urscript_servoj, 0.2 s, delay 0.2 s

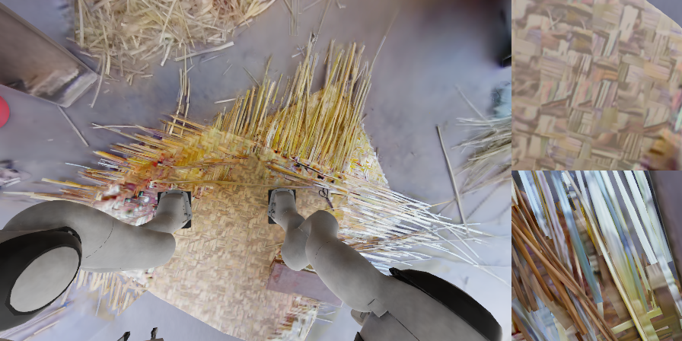R joints 43 -12 1 -148 -1 136 34, -312 -606 289, -2 1 -100, -83 56 2, 78. L joints 0 -38 -1 -160 0 121 44, -324 311 347, 2 0 -100, -1 100 0, 78. Camera 267 -28 908, -1 -14 -99, 0 -99 14
servoj([0.7523, -0.2065, 0.0178, -2.5806, -0.0195, 2.3787, 0.5878]) # right
rq_move(0) # right
servoj([0.0077, -0.6633, -0.0159, -2.7889, -0.0069, 2.1099, 0.7687]) # left
rq_move(0) # left

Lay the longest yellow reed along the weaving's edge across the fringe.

servoj([0.9512, 0.0764, 0.1665, -2.4393, -0.0256, 2.5080, 0.4354]) # right
